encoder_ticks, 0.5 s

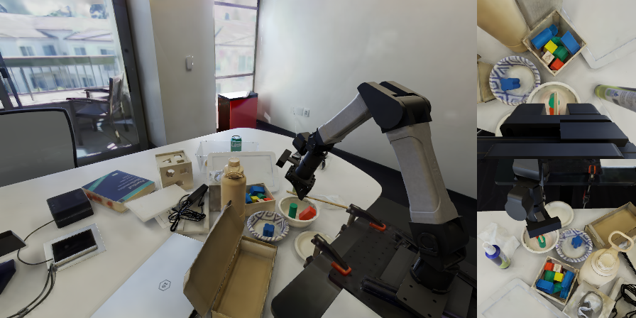R joints -19 127 77 -24 -11 -39, 397 -132 109, 32 9 -94, 36 -93 4, 7. Camera 45 524 637, 65 -60 -47, -67 -74 3
1833,3496,2923,1781,1927,1605,7

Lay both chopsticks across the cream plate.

1871,3426,2790,1776,1842,1333,1
